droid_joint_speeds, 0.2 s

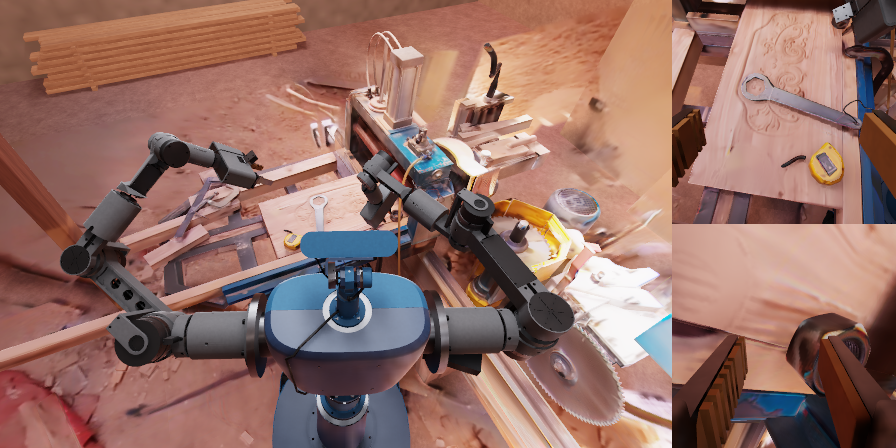R joints 4 113 -17 65 90 -9, 530 -168 39, 33 -33 -89, 66 -59 46, 29. L joints -32 41 -85 -127 69 21, 481 219 282, 36 -67 -65, -88 -48 0, 65. Camera -321 27 992, 65 -1 -76, -2 -100 0

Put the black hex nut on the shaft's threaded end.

[0.00, -0.04, -0.07, 0.00, 0.01, 0.02, 0.60, 0.00, 0.00, 0.00, 0.00, 0.00, 0.00, 0.03]
